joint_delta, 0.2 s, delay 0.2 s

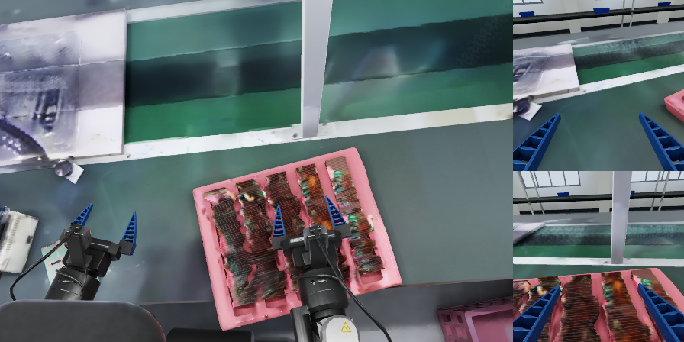R joints 31 -14 6 -114 70 -9 -11, 346 -216 115, 95 19 -26, 19 -98 -2, 101. L joints 34 13 -9 -116 -84 -7 0, 332 221 103, 94 -15 -29, -17 -98 -3, 101. Camera 155 -200 987, 30 10 -95, 2 -100 -9

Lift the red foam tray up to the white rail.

R444427447545530382648500
